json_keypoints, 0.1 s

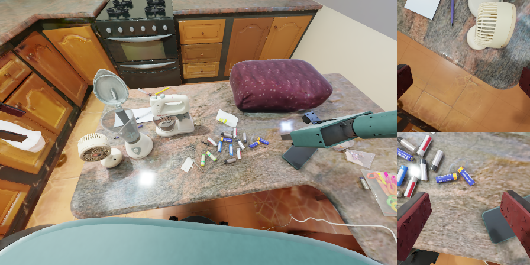R 466 -277 164, 44 19 -88, 39 -92 0, 53. L 370 461 261, 21 -24 -95, -74 -67 1, 86. Base. Head 5 57. Camera 211 7 523, 55 4 -83, 8 -100 1
{"right": {"points": [413.5, -299.0, 269.4, 451.9, -243.1, 163.9, 480.7, -310.4, 164.1]}, "left": {"points": [344.8, 489.7, 374.4, 330.7, 425.4, 260.9, 409.4, 496.4, 260.4]}, "base": [0.0, 0.0, 0.000], "head": [0.080, 0.997]}

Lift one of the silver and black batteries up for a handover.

{"right": {"points": [439.3, -269.0, 266.2, 476.5, -230.7, 156.1, 492.3, -277.1, 156.1]}, "left": {"points": [343.4, 467.2, 369.4, 329.3, 399.9, 257.7, 411.6, 466.6, 257.3]}, "base": [0.2, 0.0, 0.001]}
